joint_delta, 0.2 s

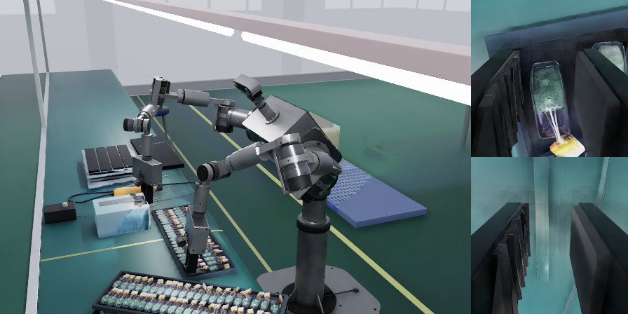R joints 56 64 -14 -65 101 84 42, 699 -145 34, 7 4 -100, 36 -93 -1, 21. L joints 97 -33 -118 -107 -94 54 -55, 675 371 40, 16 -3 -99, -17 -98 0, 26. Base. Camera 999 1534 820, -35 -87 -34, -93 37 0

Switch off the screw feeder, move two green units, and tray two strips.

R487500497498494487506499 L499493509498504494456499 B500500500
